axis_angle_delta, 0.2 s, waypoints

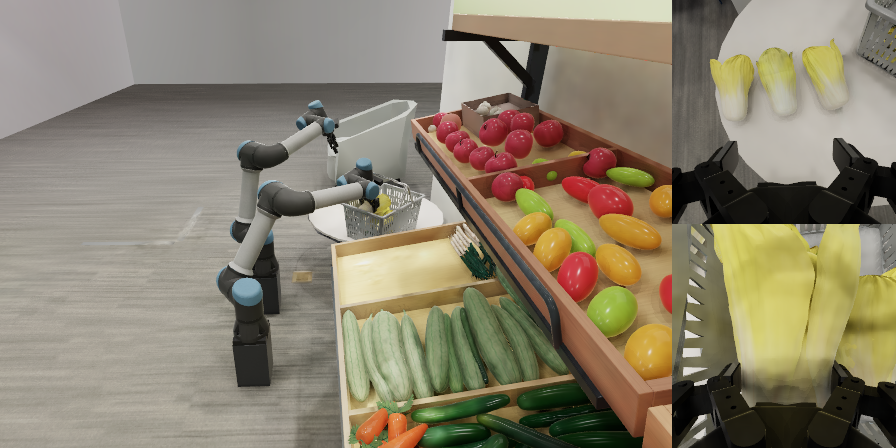R 551 352 158, 14 32 -94, 71 -69 -13, 70. L 400 775 348, 43 8 -90, -6 -99 -12, 85. Camera 304 -1731 1091, 3 90 -44, 100 -4 0

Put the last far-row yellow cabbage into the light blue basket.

right position: -0.2 -0.1 -1.4; rotation: -0.46 -0.02 0.89 0.2; gripper: 3.0
left position: 0.0 0.1 -0.1; rotation: 0.78 0.42 -0.46 0.4; gripper: 8.5
